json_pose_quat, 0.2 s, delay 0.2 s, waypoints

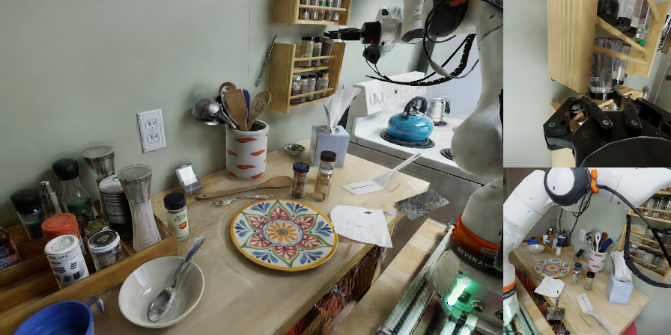R 653 -393 448, 76 65 -8, -65 75 -9, 50. Camera 24 616 467, 64 -62 -46, -69 -73 3
{"arm": {"position": [0.653, -0.393, 0.448], "rotation": [0.645, -0.286, 0.678, 0.203], "gripper": 0.050}}

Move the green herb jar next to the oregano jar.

{"arm": {"position": [0.674, -0.388, 0.436], "rotation": [0.594, -0.273, 0.725, 0.219], "gripper": 0.010}}
